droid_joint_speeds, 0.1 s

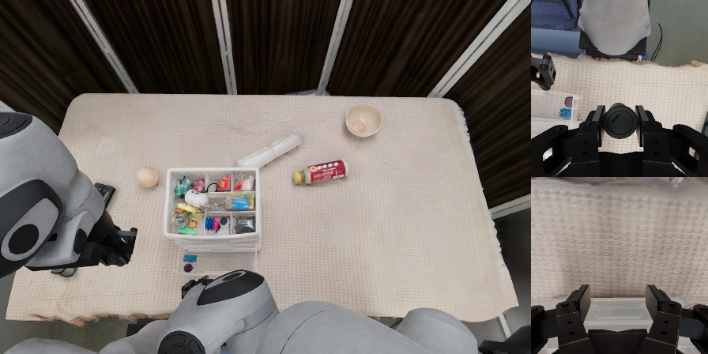R joints 64 -4 1 -161 -52 159 -112, 168 96 88, 32 2 -95, -3 100 2, 52. L joints -15 -51 17 -161 12 93 120, 204 271 270, -31 1 -95, -10 99 5, 27. Camera 144 -26 842, 37 1 -93, 1 -100 -1

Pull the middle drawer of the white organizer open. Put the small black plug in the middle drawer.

[0.00, 0.00, 0.00, 0.00, 0.00, 0.00, 0.00, 0.00, 0.00, 0.00, 0.01, 0.01, 0.01, -0.01, 0.01, 1.00]
